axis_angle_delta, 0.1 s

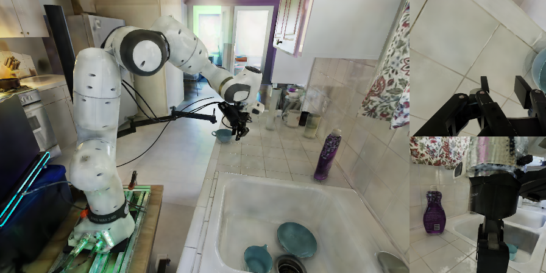R 497 371 101, -7 24 -97, -36 90 25, 38. Camera 307 -515 553, 3 89 -46, 100 -3 2

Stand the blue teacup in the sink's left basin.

position: 0.2 3.5 -0.1; rotation: -0.25 0.13 0.96 3.7; gripper: 3.8
